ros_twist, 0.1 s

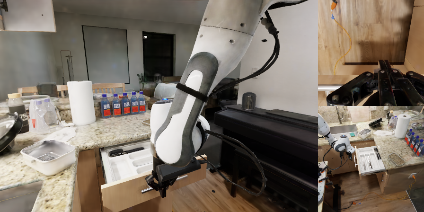R 447 228 -88, 6 0 -100, 4 100 0, 0. Camera 30 451 344, 87 -44 -22, -46 -89 -2

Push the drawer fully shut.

twist: {linear: {x: 0.019, y: 0.000, z: -0.002}, angular: {x: 0.00, y: 0.00, z: 0.00}}
gripper: {position: 0.000}
